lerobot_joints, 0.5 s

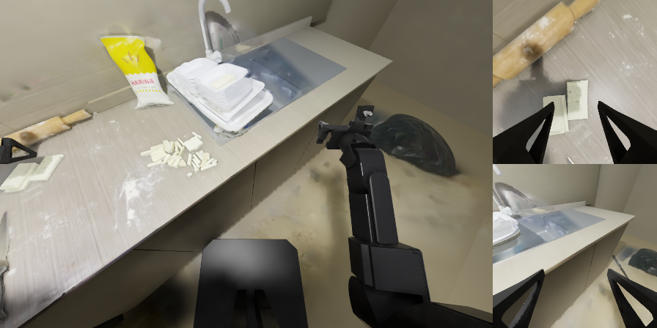R joints -1 9 -5 -106 -10 2 33, 587 -268 82, 96 -1 -26, -1 -100 0, 99. L joints 34 -82 -55 55 85 -27 -41, 471 691 77, 42 3 -91, 3 -100 -2, 69. Torso joints 14. Base. Camera 218 25 461, 50 0 -87, 0 -100 0
{"right_j1.pos": -1.4, "right_j2.pos": 9.3, "right_j3.pos": -4.8, "right_j4.pos": -105.9, "right_j5.pos": -10.0, "right_j6.pos": 1.8, "right_j7.pos": 33.1, "right_grip.pos": 99, "left_j1.pos": 33.8, "left_j2.pos": -82.4, "left_j3.pos": -55.3, "left_j4.pos": 54.8, "left_j5.pos": 84.9, "left_j6.pos": -27.2, "left_j7.pos": -40.6, "left_grip.pos": 69, "t1.pos": 13.8, "forward.pos": 0.0, "left.pos": 0.0, "turn_left.pos": 0.0}

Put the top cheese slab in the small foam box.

{"right_j1.pos": -1.4, "right_j2.pos": 9.3, "right_j3.pos": -4.8, "right_j4.pos": -105.9, "right_j5.pos": -10.0, "right_j6.pos": 1.8, "right_j7.pos": 33.1, "right_grip.pos": 99, "left_j1.pos": 35.4, "left_j2.pos": -74.4, "left_j3.pos": -55.6, "left_j4.pos": 46.2, "left_j5.pos": 80.3, "left_j6.pos": -29.3, "left_j7.pos": -39.4, "left_grip.pos": 63, "t1.pos": 13.8, "forward.pos": 0.0, "left.pos": 0.0, "turn_left.pos": 0.0}
